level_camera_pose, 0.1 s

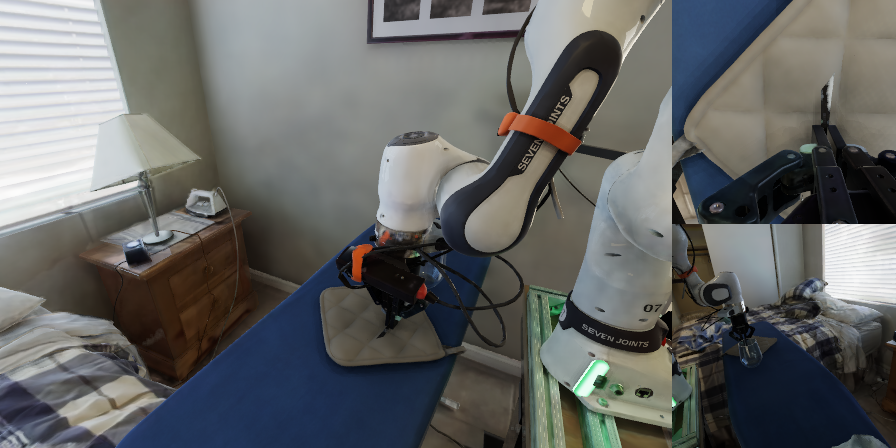R 99 432 478, -3 100 5, -79 -5 62, 6. Camera 435, -1 43 90, 100 2 0
R525608369497600505421495562006

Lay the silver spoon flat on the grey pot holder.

R525608369497600505421495562003
